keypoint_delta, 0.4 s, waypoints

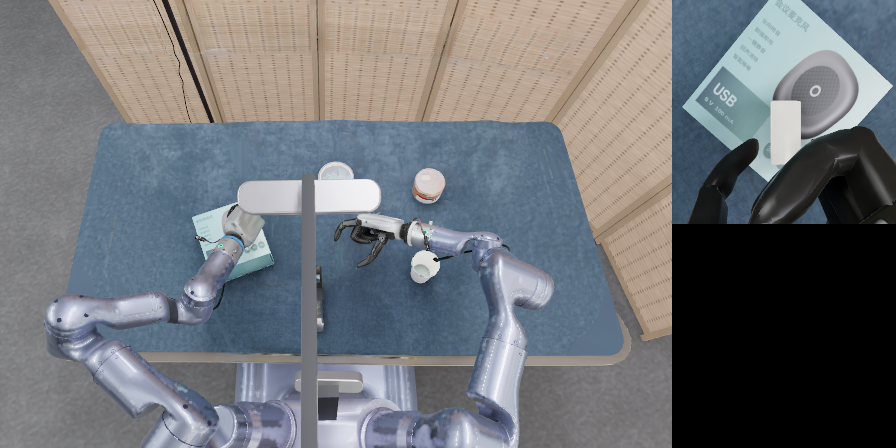R 35 1015 378, -77 19 -61, -60 11 79, 80, tips -15 78 135, -24 143 147, -31 83 98, -43 82 79, -60 84 69. L -241 1063 443, -24 96 12, 45 0 89, 43, tips 0 85 128, 14 120 154, 20 80 97, 33 82 78, 48 86 68. Camera 1215, 0 91 40, 100 0 0

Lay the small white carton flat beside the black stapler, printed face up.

R501500501503499496496501507t500500500i500500500 L494536503502501506496501495t500500499i500500500
